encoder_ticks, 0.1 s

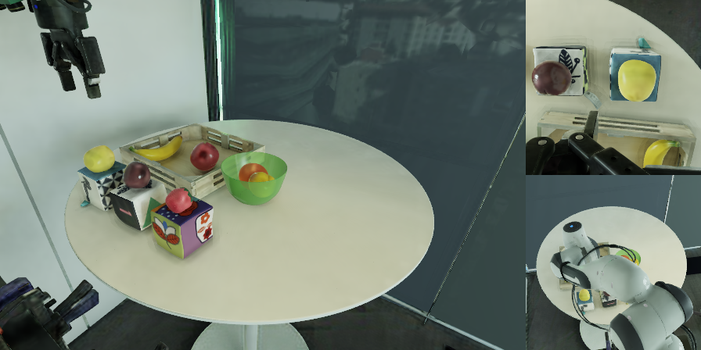R joints 16 -14 8 -136 2 122 23, 424 188 242, 0 0 -100, -2 100 0, 88. Camera 156 -412 387, 73 48 -49, 56 -83 3
2232,1889,2135,505,2071,3431,2310,88

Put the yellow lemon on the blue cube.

2232,1891,2135,508,2071,3430,2309,88
